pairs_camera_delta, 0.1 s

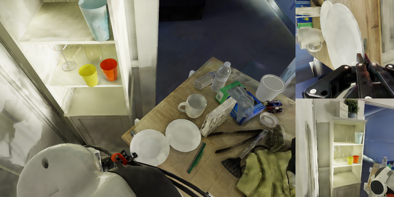R -57 240 788, 71 -9 69, -42 73 53, 5. Camera 922, 0 -59 -81

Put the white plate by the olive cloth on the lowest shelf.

position x=-37 y=-18 z=+19 rotation rx=+0.3 ry=-2.7 rz=-4.9 grip=-5
